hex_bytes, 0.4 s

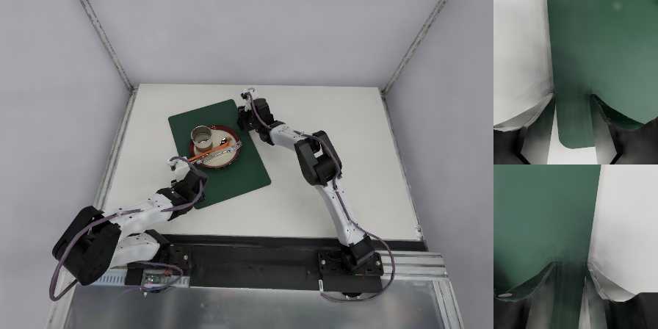R -26 928 726, -51 46 73, 86 18 49, 29. L -196 929 396, -12 75 65, 94 -12 31, 32. Camera 950, -1 87 49, 100 1 0

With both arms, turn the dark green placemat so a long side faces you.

83F7B48B79207AF774A6B7439027C18CB82D6D7A61
